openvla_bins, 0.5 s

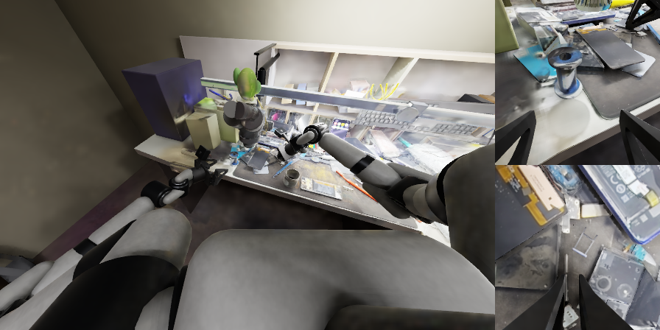R 162 -44 687, -27 26 93, 85 -39 36, 12. L -116 6 590, 66 -26 70, 71 51 -48, 73. Base. Camera 489, 2 -69 -72

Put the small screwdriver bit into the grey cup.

127 134 134 128 127 128 32 128 128 128 128 128 128 211 128 128 128
